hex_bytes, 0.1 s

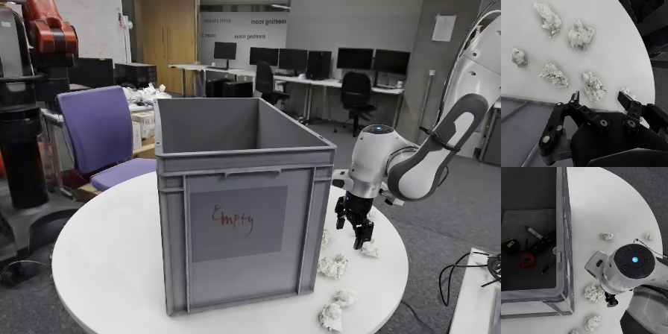R 307 537 820, -4 99 11, 32 12 -94, 87. Camera 649, 2 37 93, 100 -5 0

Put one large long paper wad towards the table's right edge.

8047EA82E7DA800795000
